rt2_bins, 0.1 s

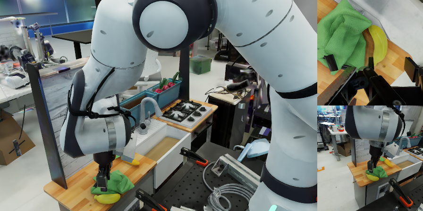R 521 133 100, 6 3 -100, -62 79 -2, 49. Camera -29 538 724, 55 -71 -44, -79 -61 0

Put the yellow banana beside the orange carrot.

0 127 128 120 128 128 130 111
